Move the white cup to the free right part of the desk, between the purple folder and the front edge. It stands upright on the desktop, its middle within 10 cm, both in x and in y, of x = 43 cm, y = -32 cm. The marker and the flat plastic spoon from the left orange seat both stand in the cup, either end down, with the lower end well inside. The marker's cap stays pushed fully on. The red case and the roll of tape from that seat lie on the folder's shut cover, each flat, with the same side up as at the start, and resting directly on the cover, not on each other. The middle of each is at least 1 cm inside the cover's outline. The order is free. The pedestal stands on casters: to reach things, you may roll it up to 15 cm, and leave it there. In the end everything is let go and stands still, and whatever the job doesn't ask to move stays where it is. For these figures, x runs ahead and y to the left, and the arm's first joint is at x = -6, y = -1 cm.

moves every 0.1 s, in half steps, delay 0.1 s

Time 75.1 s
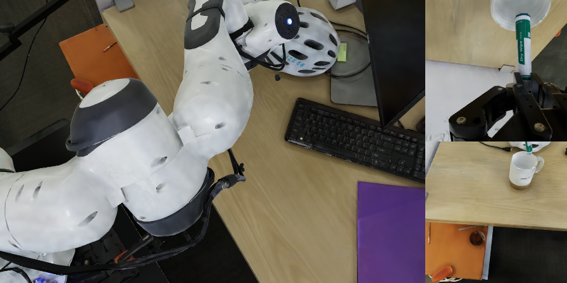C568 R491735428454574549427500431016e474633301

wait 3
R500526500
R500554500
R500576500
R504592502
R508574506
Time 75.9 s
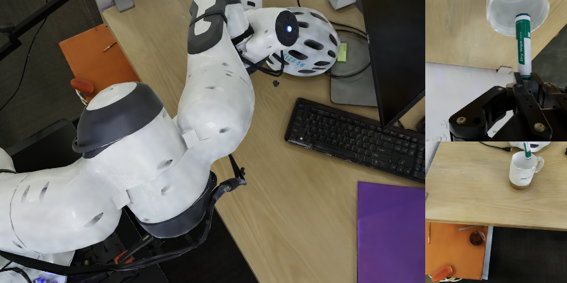C568 R489742426451573549428498431016e475636302

R509570511499502493490
R512562511498502491490
R513560509496500490490
R512548508496500490490
R514544507498500491490
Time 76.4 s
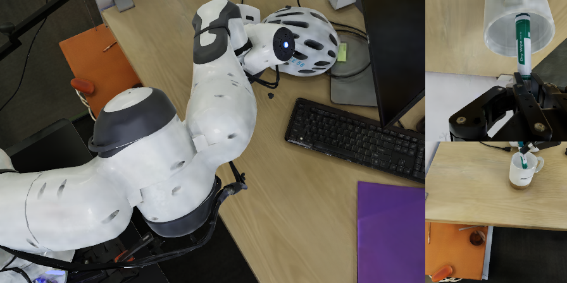C568 R489751427451572549428498431016e477642303

R512542505498500491490
R514542504496500490490
R512540505496500490490
R511540506496500490490
R510538505496500490490
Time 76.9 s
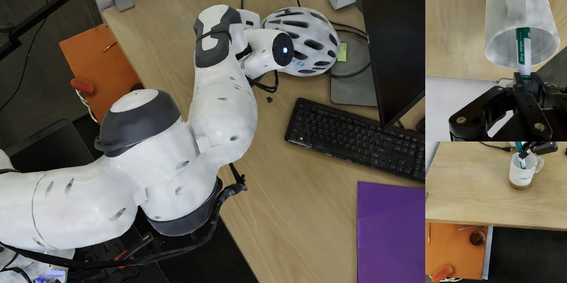C568 R489755427451572550427498431016e478646304

R511538504496500490490
R511534504496500490490
R511528504498500491490
R511522504498500491490
R511518504496500490490
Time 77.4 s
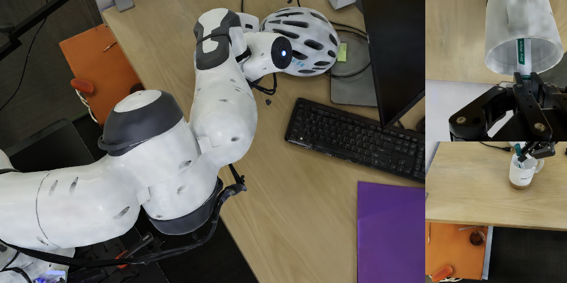C568 R489758427451572550427498431016e478647305

R511516504495500491490
R510516502495500491490
R507514502496500493490
R504510502
R503506500
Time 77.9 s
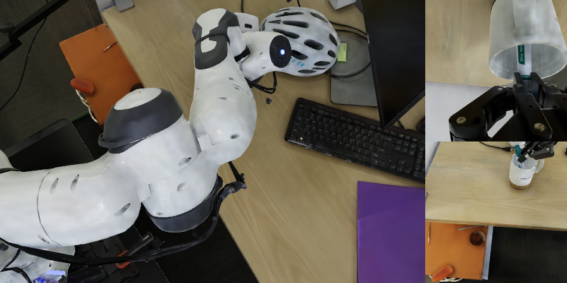C568 R490760428453574549428501430016e478648306

hold
hold
hold
hold
hold
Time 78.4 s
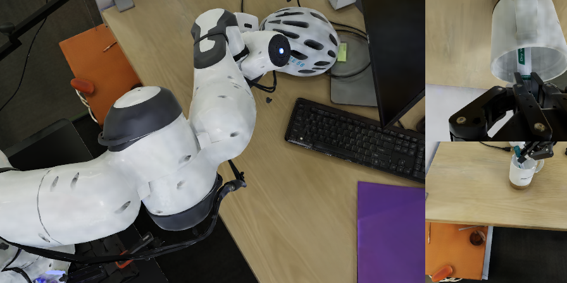C568 R491761428454574549428500431016e478648307

hold
R499498498500500500540
R499498498500500500540
R499498498500500500540
R499498498500500500540
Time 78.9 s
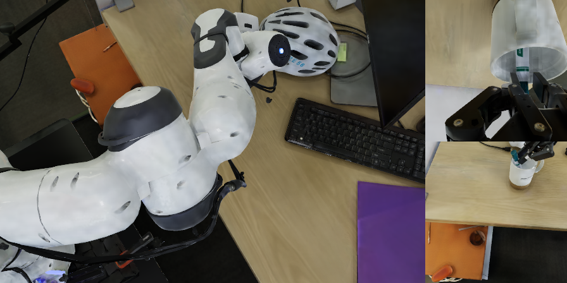C568 R491761428454574549427500431033e478648307

R499498498500500500537
R499498498500500500528
R499498498500500500520
R499498498500500500511
hold
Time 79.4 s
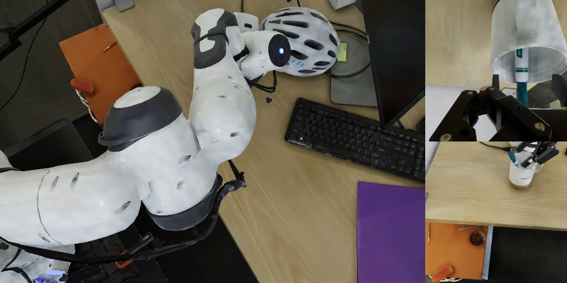C568 R491761428454574549427500431070e478648307

hold
hold
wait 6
R505470490
R511442485
R514418477497502500500
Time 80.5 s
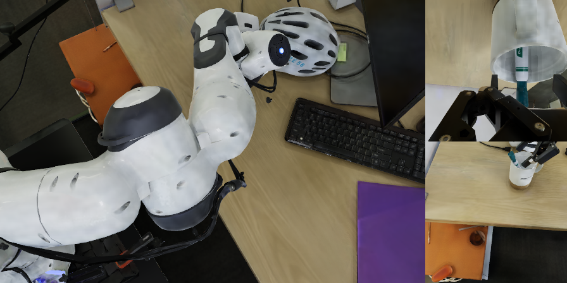C568 R491759428455574549427501432069e477646306

R514406467
R499408453484508500500
R486414444474516501500
R470434438465524499500
R459448437461530497500
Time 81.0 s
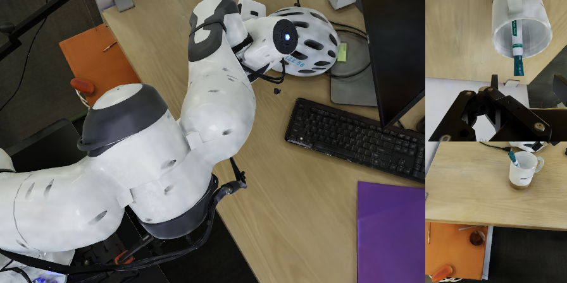C568 R493744423459579546422496438069e473633302

R458460439459536493500
R462470438460540490500
R463472439460542487500
R466470442461542486500
R467466444463544485500
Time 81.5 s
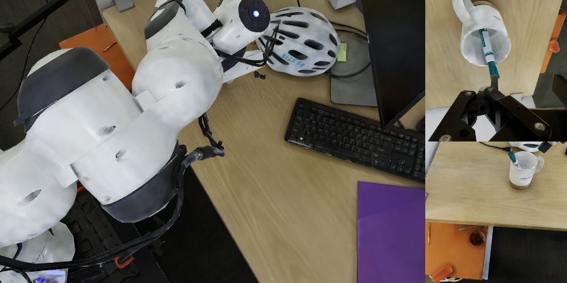C568 R485739413471590533410486459069e461614305

R469464445464544483500
R467464447467546481500
R467464449469546479500
R464464449472546480500
R465464448472544477500
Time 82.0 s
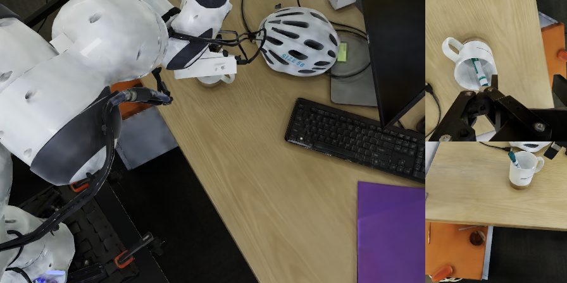C568 R479734404487597519401489490069e443600310

R467464449473544475500
R467466449475544474500
R464470452478546474500
R461474455479546476500
R459482456482546476500
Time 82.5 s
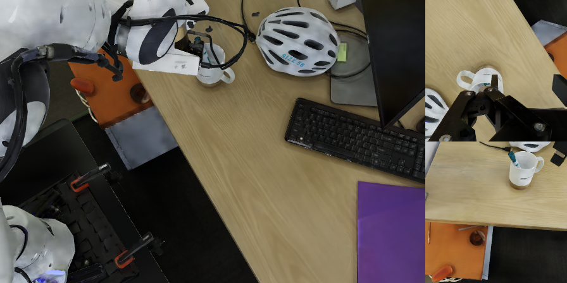C568 R473730396506600505402505520069e427592312

R458488457483548478500
R456498461485548479500
R454508465487550479500
R452522475491550481500
R452534484493550482500
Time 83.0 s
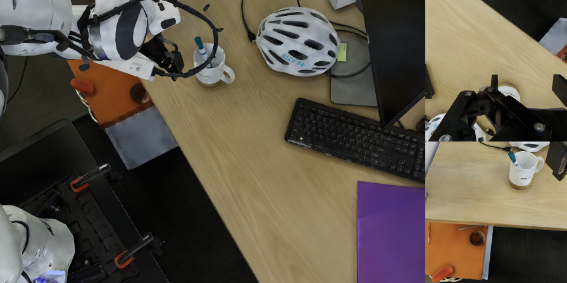C568 R465730389519598494415520549069e419590312

R449552493495552485500
R449566502500552487500
R451584513502548493500
R453596522503546497500
R461592526503538500500
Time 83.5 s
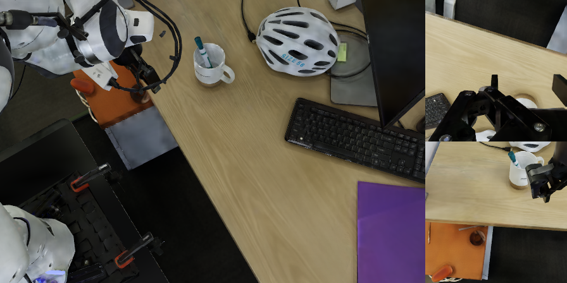C568 R455740387524596488438525574069e420592317

R465594539507534502500
R467596544507534502500
R465598546508534503500
R464604547508534503500
R464606547507534502500
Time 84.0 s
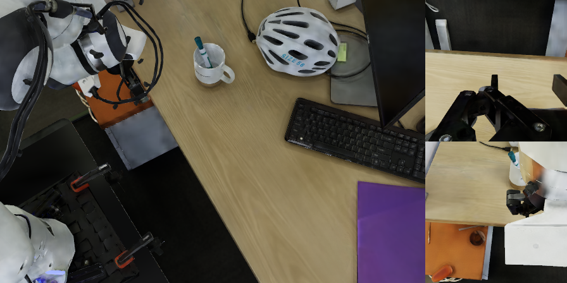C568 R447754391521597488457520588069e426599327

R464606544507532502500
R463608546505532503500
R463610546505534503500
R464608544507534502500
R463608546507532502500
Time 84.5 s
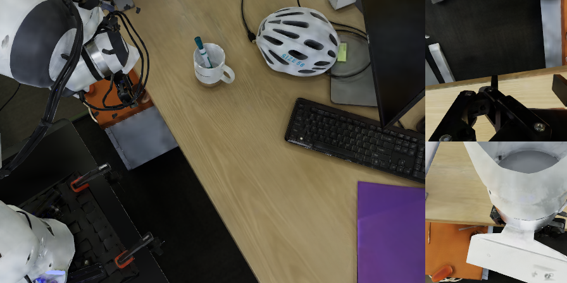C568 R440769395516598489479514597069e429609339

R460608548507530502500
R460608548505530503500
R457606551507528505500
R454606553507528505500
R452604552508526506500
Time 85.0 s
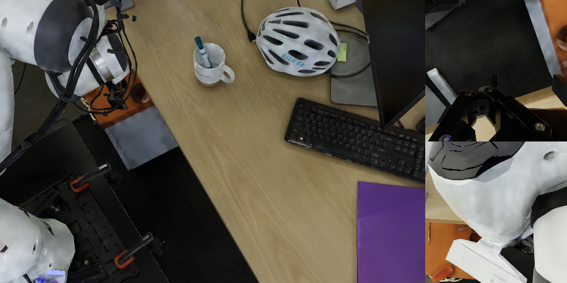C568 R432783402512599492499508600069e429621350

R449602554508524506500
R446600557508524509500
R448596556508522509500
R446594557509520511500
R445592558509520511500
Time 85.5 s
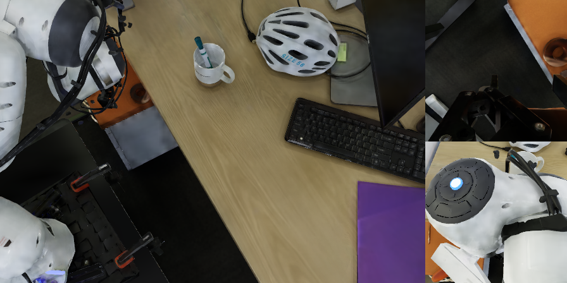C568 R422796410505600498513502599069e427633358

R440590559509518511500
R437588562509516513500
R436586563510514515500
R433584563510512515500
R432584565512512516500
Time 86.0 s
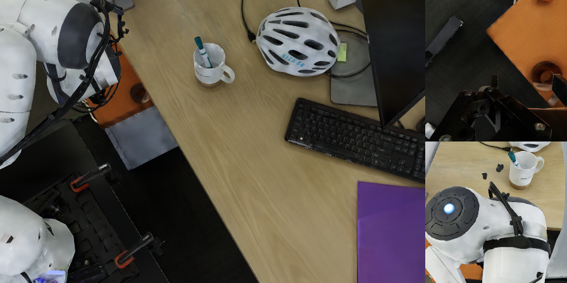C568 R411806420497600505523496597069e425645363

R429584564512512516500
R427584566512514516500
R426584564510514518500
R429580561509512516500
R436576555507510515500
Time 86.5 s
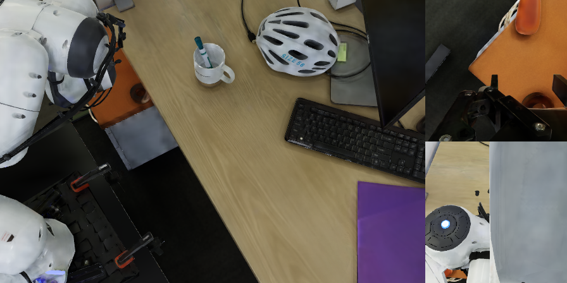C568 R400814431487598514531491595069e424657366

R448570547508510512500
R465558533505506509500
R470552526504506507500
R471548522502504506500
R471544522502504506500
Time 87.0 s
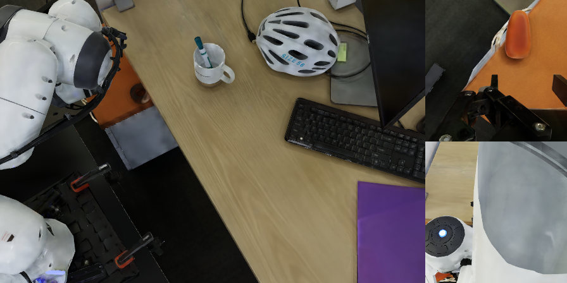C568 R393820437482597518535489593069e423667367

R473544518502504506500
R473542515502502506500
R476542512502502506500
R476542512
R478542511500502506500
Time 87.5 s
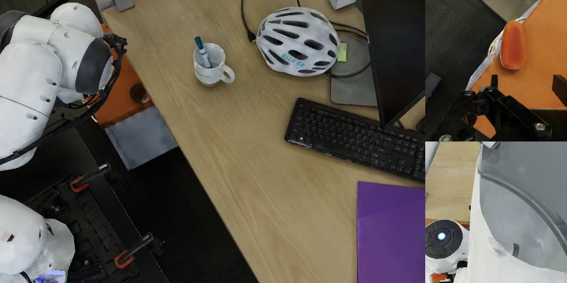C568 R390822440480596521537488592069e423671367

R481538509
R484536503
R490534498
R493532495
R493530495
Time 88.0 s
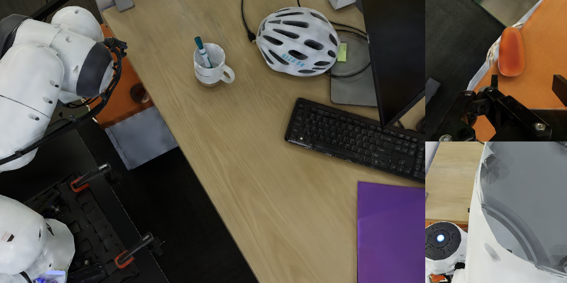C568 R389823442479595522539487591069e422674367

R493530495
R493526495
R496520495
R499512498
hold
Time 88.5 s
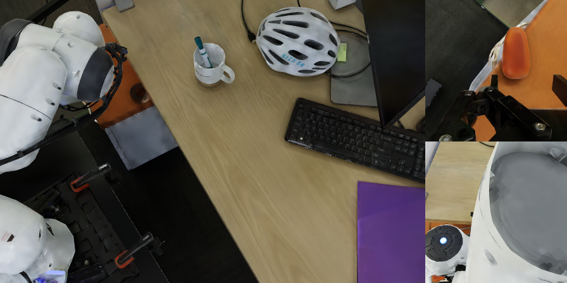C568 R388827441478595521538489592069e422677367

R501498502
R503494500
R502494499
R502496496
R502496496
R502496496
R502496496
R502496496
R502496496
R491516502495500497500
R479538510491502492500
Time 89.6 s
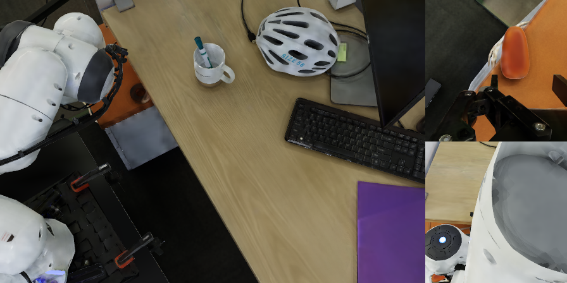C568 R388828441478596520538489592069e421678367

R473554518491502492500
R468564527493502492500
R473560526498502494500
R481560524
R488556523502500496500
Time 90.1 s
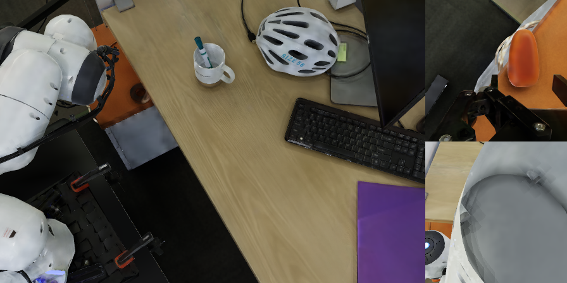C568 R384834442482597514539494592069e417683367

R493550522
R494542521
R493538519
R492536518
R493534517e467544492
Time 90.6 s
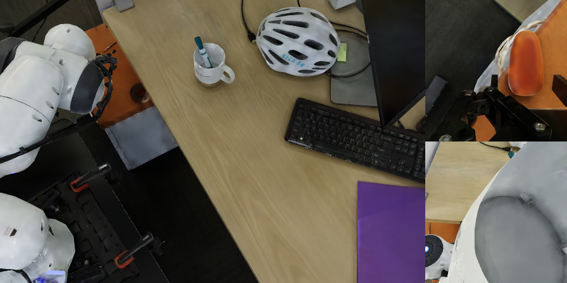C568 R383839443482598513539495592069e414689366

R492534515e465542490
R492534515
R496530514
R500524513
R505520512
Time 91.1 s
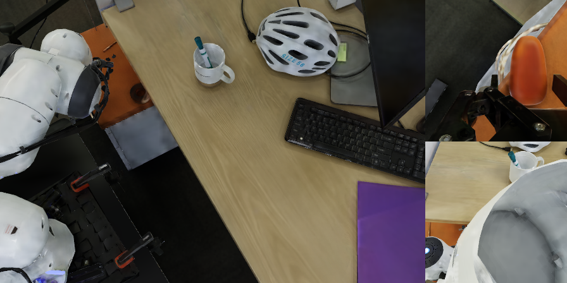C568 R382842444481597513539495592069e412693365

R505516512
R504516510
R502514509
R501514507
R501510504
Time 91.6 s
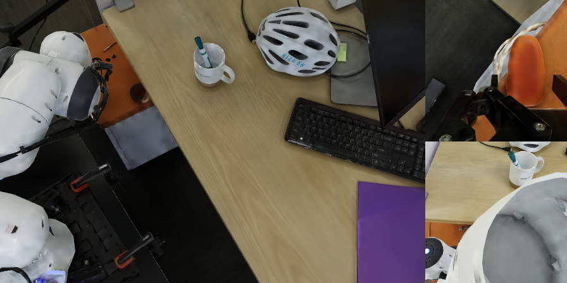C568 R382843445483597514539494592069e411695364

R500506503
hold
hold
hold
hold
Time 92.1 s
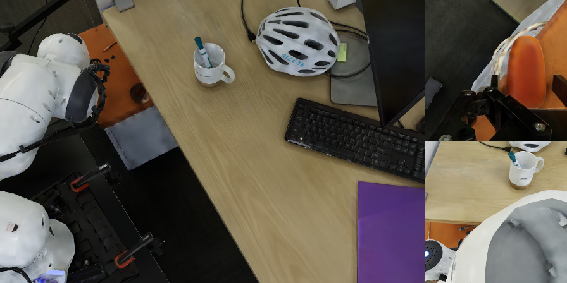C568 R382844446484598515538493592069e409696364

hold
hold
R500498497498502501460
R500498497498502501460
R500498497498502501460
R500498497498502501460
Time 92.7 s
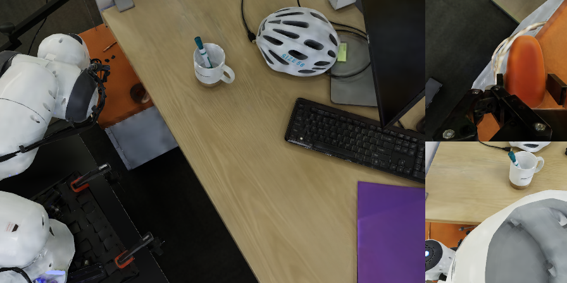C568 R382844446483598515538493592049e409696364

R500498497498502501460
R500498497498502501460
R500498497500500500460
hold
hold
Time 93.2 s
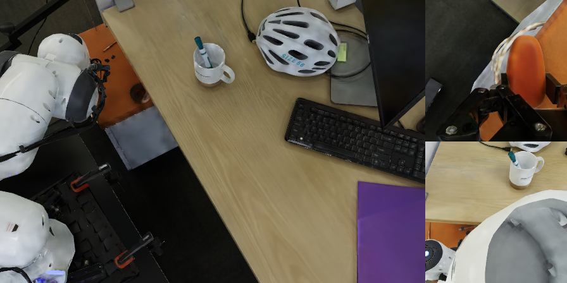C568 R382845446483598515539493592048e411695364

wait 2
R505468493501500507490
R509440489503500513490
R523412475502502517490
R537394460500502516490
R556382433494504511490
R566378411488506508490
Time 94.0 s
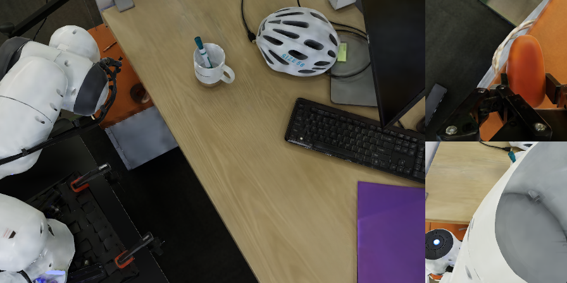C568 R388834443477596516545496589048e420684365

R571374396485508505490
R575370388484510503490e567328482
R550400414487506500490e541368486
R553400415487508500490
R557400416487508498490
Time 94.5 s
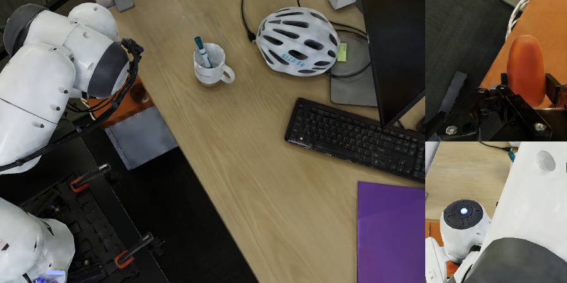C568 R402817427476597509552505586048e434661362

R569392409486512499490
R581384404485514497490
R588378400482516497490
R588378400482518497490
R590380406483520496490
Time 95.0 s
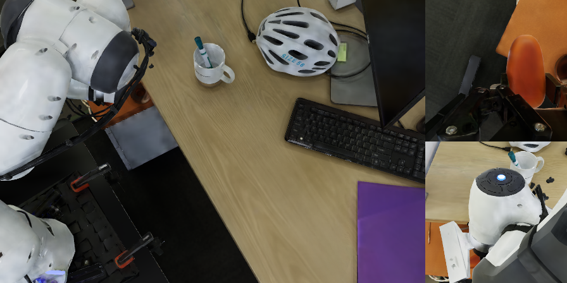C568 R418801410477597503560512579048e441641354

R592386410485522495490e510372423
R585402427489522494490e499392432
R575418440492518494490
R572432451493514492490
R555450469496510493490
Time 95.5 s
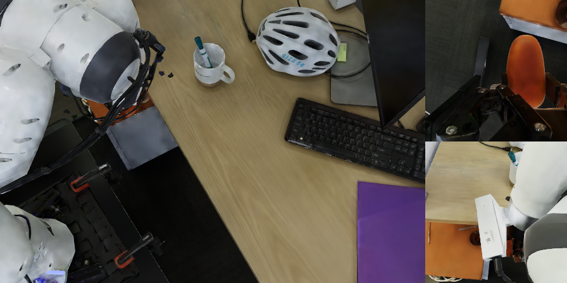C568 R434786394480598498573516567048e445624342

R560456475499512493490
R564458476499514493490
R577456476499518493490
R559464486499512493490
R565464486501514492490
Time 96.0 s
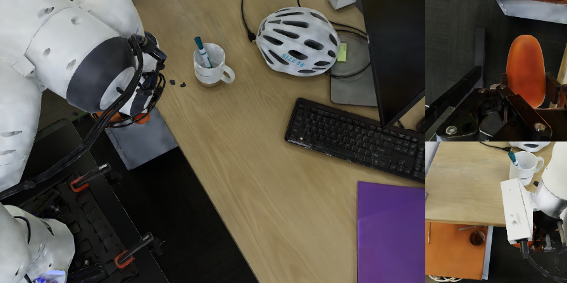C568 R446780387484599499580514558048e446617336

R566466485501516492490
R575464483501518492490
R585464479502520490490
R589464478502522490490e492474475
R589466478502522490490
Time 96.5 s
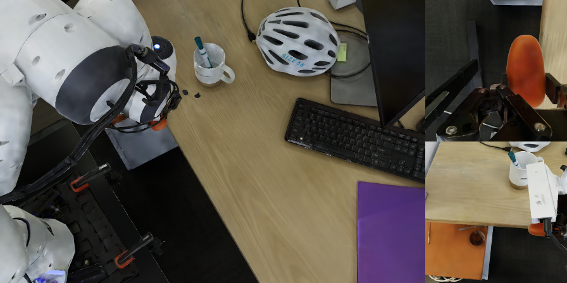C568 R460776379488599499588511547048e446613330

R589468481504520489490
R589470481505516490490
R589472481505516490490
R591476480505516490490
R594478480505516490490
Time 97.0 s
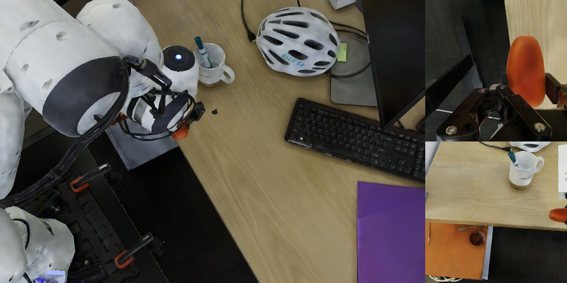C568 R475773371493600500595507532048e447610326

R593480483505516490490
R595482484505516490490
R599484486506516492490
R599484486506516492490
R603486485505516493490
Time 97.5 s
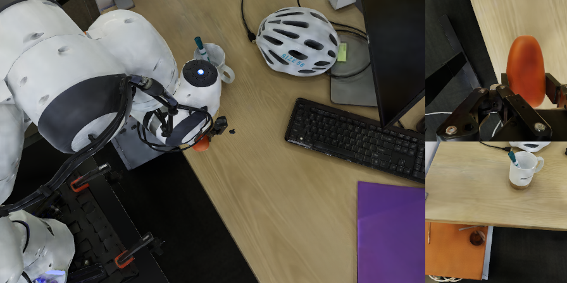C568 R490771362497600501598503518048e450609321

R605490483503514492490
R602492483503514492490
R602496483503514495490
R601500482503514495490
R602504480502512496490
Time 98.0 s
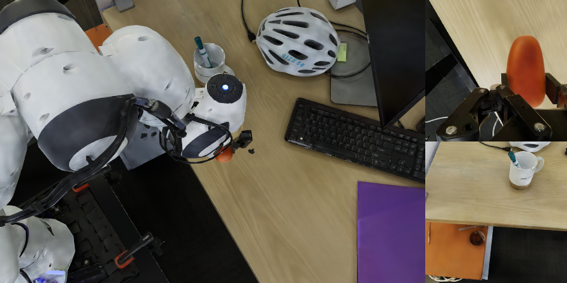C568 R506768353502600503600498504048e453610316

R604508479502512496490
R605508481502512496490
R605508481503512497490
R606508479503512497490
R608508478503512497490e534538500
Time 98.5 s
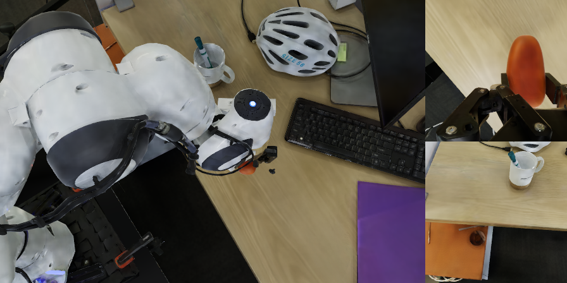C568 R521768345505600503599496490048e457612313

R608510478502512496490e534540502
R605510478503512495490
R605512478503510495490
R602512475505510496490
R603512469505510496490
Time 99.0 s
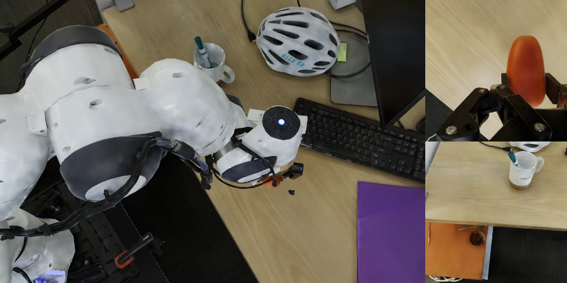C568 R537768335508600503597493477048e462616310

R604514468505510496490
R604514468505510496490
R603514466505510496490
R603516466505510493490
R600516466505510493490
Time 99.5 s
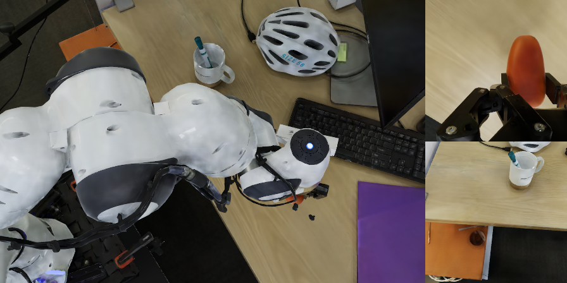C568 R551768324512599504593490465048e467621305

R600518463506510495490
R599518462506510495490
R598518460506508495490
R599518459506508495490
R598520457508508493490
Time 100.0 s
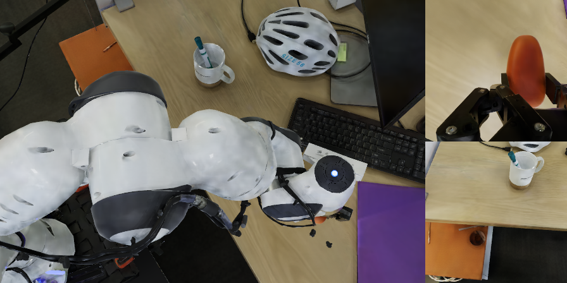C568 R564770312516599504588488454048e471627300

R597520459508508493490
R597520459508508493490e533570480
R597520459509508492490e533572480
R596520462509508492490
R597520459508508493490
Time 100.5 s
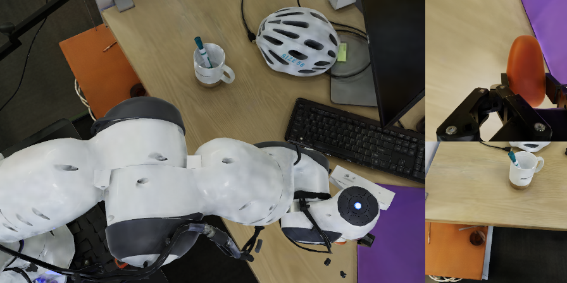C568 R577771300520598506581487443048e476635294

R598522455508508493490
R598520455508508493490
R600524453509508492490
R598526455509508492490
R592528460509506492490
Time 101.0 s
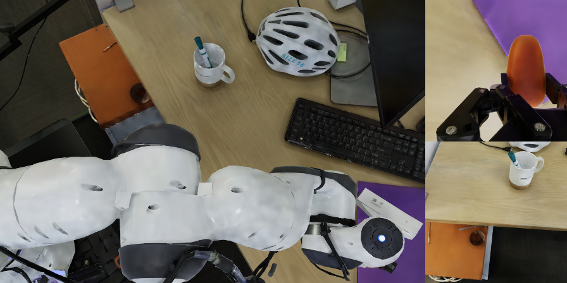C568 R590773287524597507575486435048e479644289

R574524481508502493490
R563532493508500493490
R555536505506498495490
R549538508507498496490
R545534509507498496490
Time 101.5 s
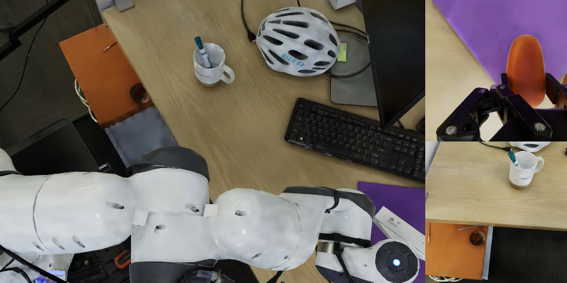C568 R597778280526596508571486431048e481654285

R539532511505498496490
R533528514505496496490
R528526518505496496490
R526526517505496496490
R524524516505496496490
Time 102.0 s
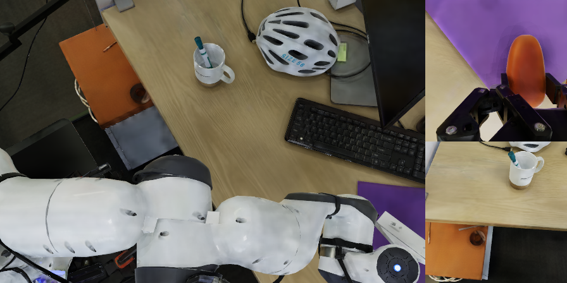C568 R599783279526596508571486431048e482661285

R524524516506496498490
R523520517506496498490
R523514517505496496490
R521508519503496497490
R521504519503496497490
